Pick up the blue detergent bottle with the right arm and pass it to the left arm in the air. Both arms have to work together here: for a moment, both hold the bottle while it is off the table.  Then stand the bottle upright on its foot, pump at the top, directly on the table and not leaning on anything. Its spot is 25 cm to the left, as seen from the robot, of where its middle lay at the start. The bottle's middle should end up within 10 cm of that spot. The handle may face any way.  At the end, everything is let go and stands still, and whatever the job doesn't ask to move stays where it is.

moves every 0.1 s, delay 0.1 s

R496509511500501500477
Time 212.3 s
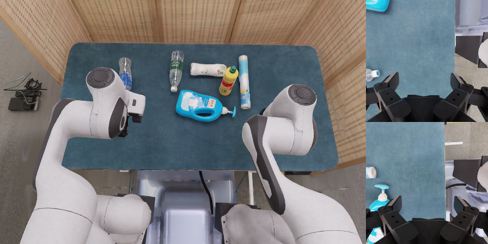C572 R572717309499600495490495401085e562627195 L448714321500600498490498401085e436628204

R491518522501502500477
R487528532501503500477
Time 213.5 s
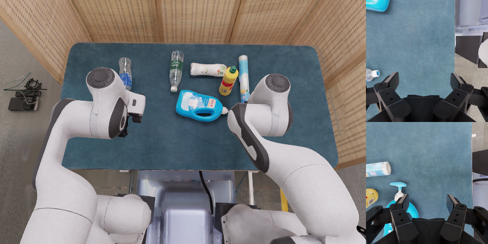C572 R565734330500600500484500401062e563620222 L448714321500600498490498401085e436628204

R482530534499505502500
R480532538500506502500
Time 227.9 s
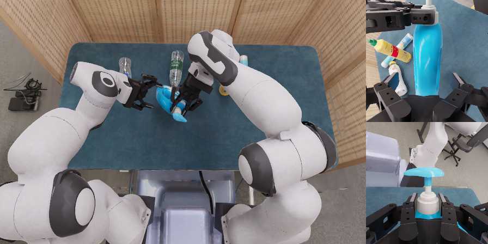C572 R493719333451556433414457528033e557633273 L475724352574567504453557432085e427621247

L508515503501500503500
L506513503501499503500
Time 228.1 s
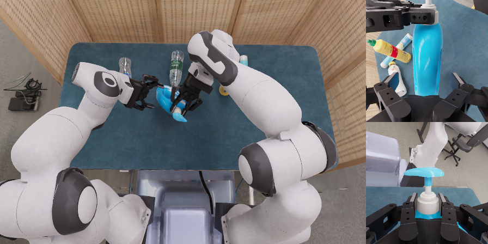C572 R493720333451556433414457528033e557633273 L476725352575567504453557432085e428621248

L504511502501499503500
L502510502
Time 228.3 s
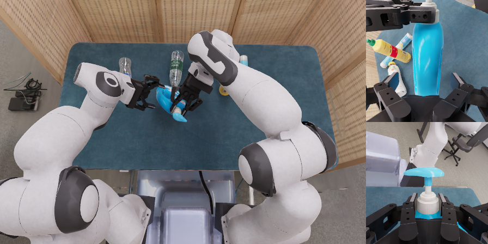C572 R493720333451556433414457528033e557633273 L477726352574567504453557433085e428621249

L501508501500500503460
L501508501500500503460
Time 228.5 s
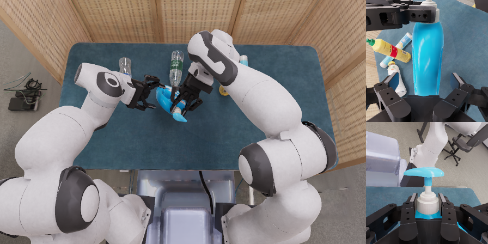C572 R493720333451556433414457528033e557633273 L477726352574567504453557432085e428621249

L501508501500500503460
L501508501500500502460
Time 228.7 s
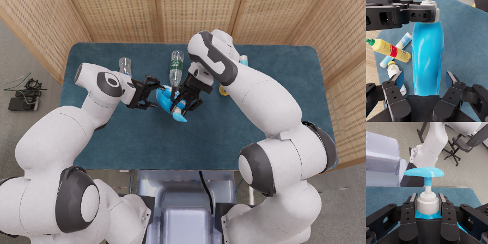C572 R493720333451556433414457528033e557633273 L477727353574567505453557432061e429621249

L500506501500500502460
L500503501500500501460
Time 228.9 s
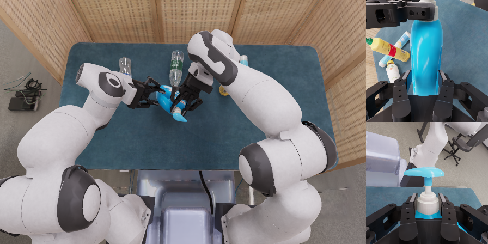C572 R493720333451556433414457528033e557633273 L477728353573568505452556432044e429621249

L500501501500500500465
L500500501500500500470
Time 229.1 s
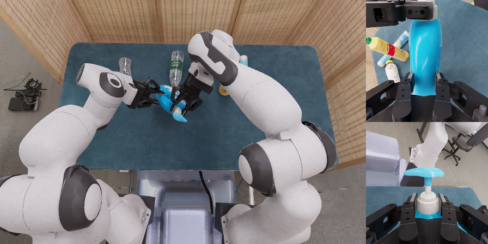C572 R493720333450556433414457528033e557633273 L477729353573569504452556432031e430621250

L500500501500500500470
L500500501500500500470
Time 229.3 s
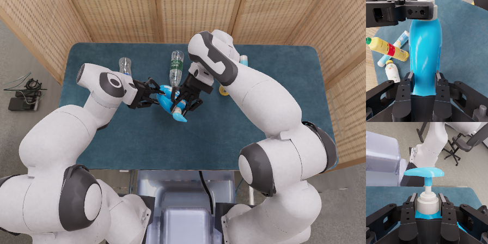C572 R493720333450556433414457528033e557633273 L477729353573569504452556432031e430621250

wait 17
R499499499500499500525
R499499499500499500525
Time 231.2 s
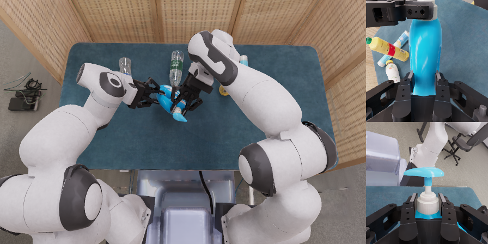C572 R493720333450556434414457528033e557633273 L477728353573569505452556433031e430621250

R500499499500499500525
R500500500500500500518
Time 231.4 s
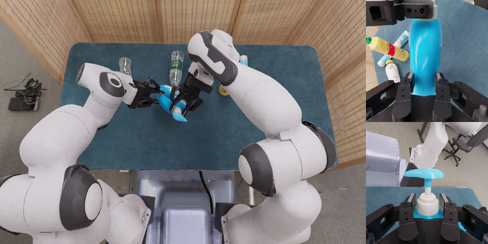C572 R493719332451556433414457527046e557633273 L477729353572569504451555432031e430621250

R502503503500501500506 L500497499
R504505504 L501495499
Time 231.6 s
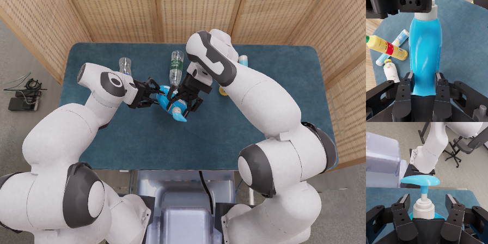C572 R492718332452556432414456526058e557633272 L477730353572569504451555432031e431621251

R504505504 L501494498
R504505504 L501495498
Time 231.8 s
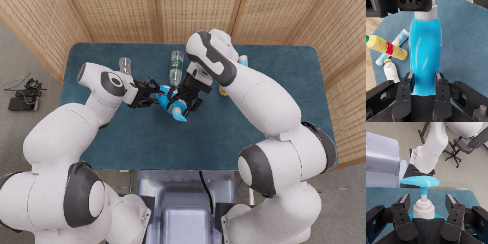C572 R492718332452556433414456526058e557633272 L477730353572570504451555432031e431621251

R503505503 L501495497
R501505502 L501495497
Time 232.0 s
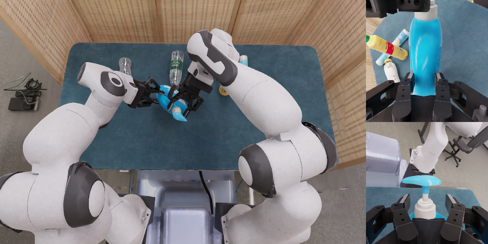C572 R493718332451556433414456526058e557633272 L477730354572570504451555432031e431621251

R500505501 L501495497
R498504500 L501496497
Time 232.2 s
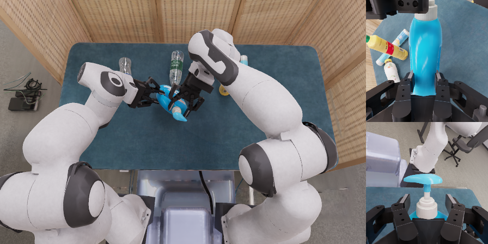C572 R494719333451555433414456527058e557633273 L477729354572569504451555432031e431621251

R504496508 L501497496
R510487516 L500499496
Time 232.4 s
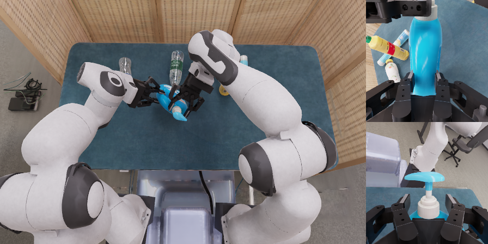C572 R494719333451555433414457527058e557633273 L477729354572569505451556433031e430621250

R517478526 L500500496
R523472533 L499501497
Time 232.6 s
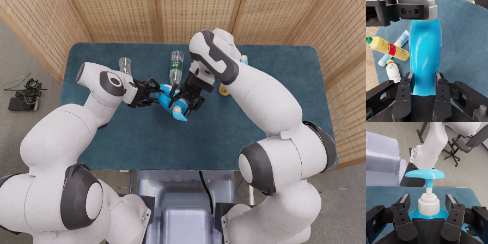C572 R495718334450555433414456528058e558633274 L477728353573569505452556433031e430621250

R520476528 L499501498
R518479526 L490504502493497498490
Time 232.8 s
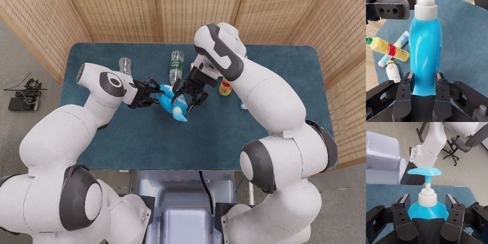C572 R498714338449556434415455527058e559634275 L478728353573568505452556433031e430621250

R516481524498499498500 L481506506487493495490
R510487517498499498500 L472509511481490493490
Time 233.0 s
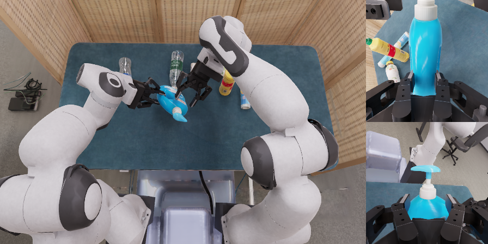C572 R500712341449556435415454527058e559635276 L477728352573568504452556432031e430621250

R506491511498499497500 L467512517478489493490
R503494506497499497500 L465516522476489495490
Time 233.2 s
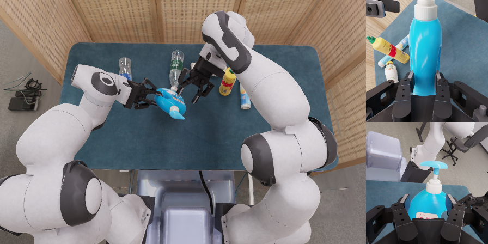C572 R502710344449556435416454527058e560636278 L475728351577563502458553426031e429621251

R501495502497499497500 L466520524475489496490
R501495501497500497500 L468522525474490497490
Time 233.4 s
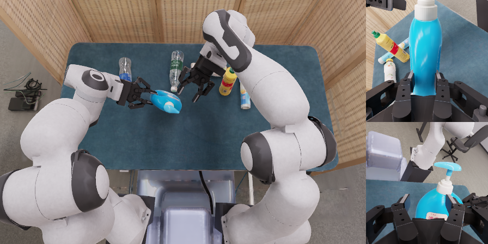C572 R503710345449556434415454527058e560637279 L470727352581558500466547419031e432621255

R501495501498500497500 L468524524474490497490
R500496501499500497527 L468524523474490496490
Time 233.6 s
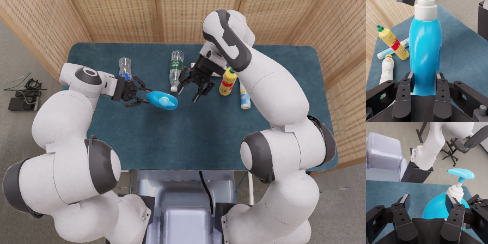C572 R503710346449555434415455527058e560637279 L464728355584554497474537411031e438623264

R500497500499499498527 L467524522474490496490
R499499500500499499527 L466527521474490495490
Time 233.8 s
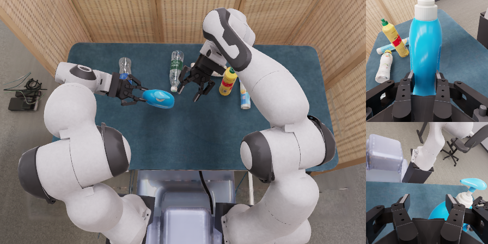C572 R503709346450555433415456528065e560637279 L460730357586550496480527406031e442626271

R498500500500500500514 L467530521474491495490
R498501500 L476527518480494497490
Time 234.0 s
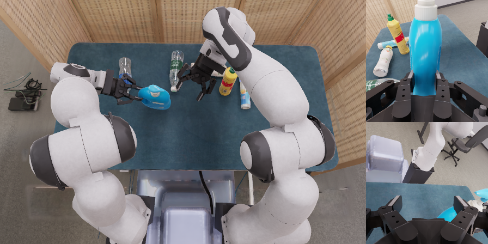C572 R503708346451556433414457527084e560638280 L455732358589546495486517402031e444629279

R499501499 L484532514485497499490
Re494500499 L492534512490499500490
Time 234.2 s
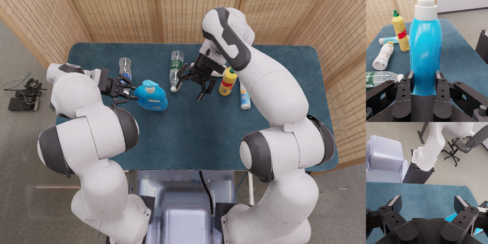C572 R503709346451555433414457527085e560638280 L451734360590544495490509401031e445633285

Re494499498 L496532510492499500490
L496530508493500500490
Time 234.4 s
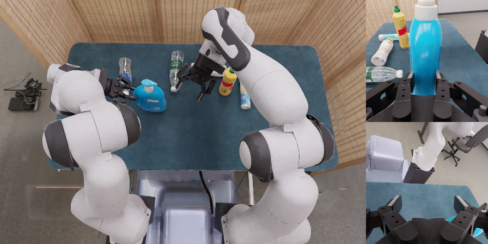C572 R503709346451556433414457527085e559638280 L450738361590543494490506401031e446636289

R498497499 L495527507494500500490
R499496500 L495524507495500500490
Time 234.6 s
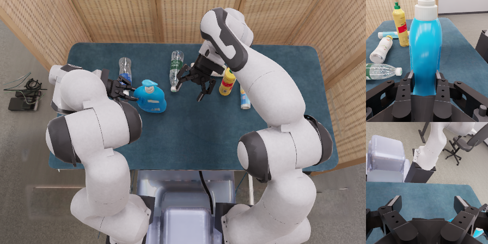C572 R503710346452557433413459527085e558638280 L450741361590543493491504401031e446638291

R500496500 L495522507496500500490
R501497500 L495522506496500499490
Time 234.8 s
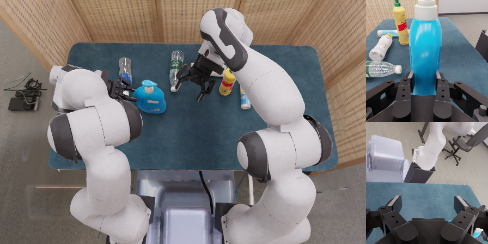C572 R503709346451556433414458528085e558638280 L449742362590543493491503400031e446639292

R500498499 L496522505497500499490
R499498498 L496522505497500499490
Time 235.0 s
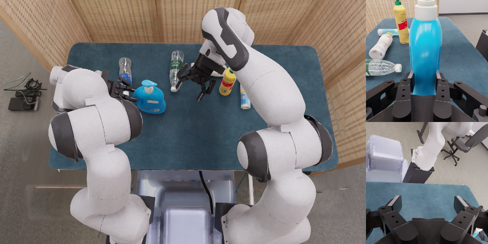C572 R503709346451556433414457528085e558638280 L449743362590543493492502400031e446640293

R499499498 L496520505
R499499498 L497517504
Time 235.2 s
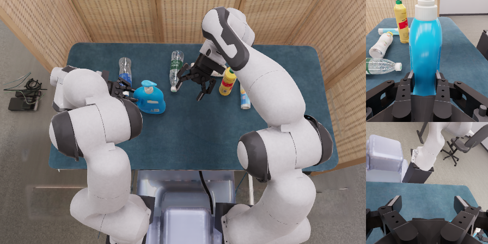C572 R503709346450555433414456528085e558638280 L449745362590543494492502400031e446641294

L498515504
L498513504
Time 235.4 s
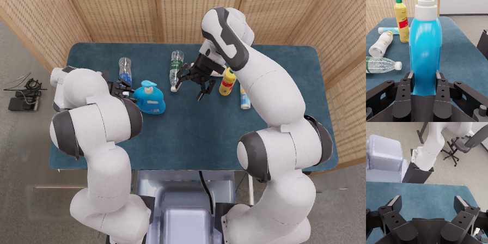C572 R503709346450555433414456527085e558638279 L448746362590543494492502400031e446641295

L498513504
R501501499 L498513504
